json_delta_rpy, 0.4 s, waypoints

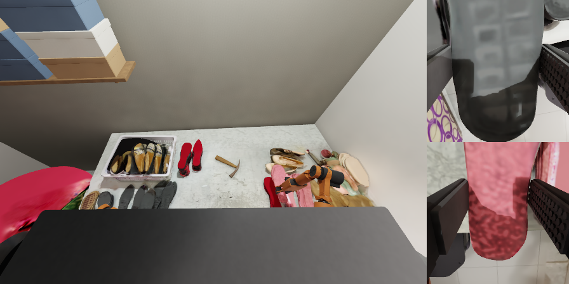R 324 -399 163, 7 1 -100, 1 -100 -1, 47. L 192 402 112, 6 -2 -100, -17 -98 0, 64. Base. Camera 56 2 1017, 60 -1 -80, -1 -100 0

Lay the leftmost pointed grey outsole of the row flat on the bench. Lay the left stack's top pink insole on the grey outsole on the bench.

{"right": {"rotation": {"roll": 0.0, "pitch": 0.0, "yaw": 0.1}, "grip": 0.56}, "left": {"position": {"x": 32.5, "y": -117.4, "z": 16.4}, "rotation": {"roll": -0.7, "pitch": -4.4, "yaw": -4.8}, "grip": 0.80}}
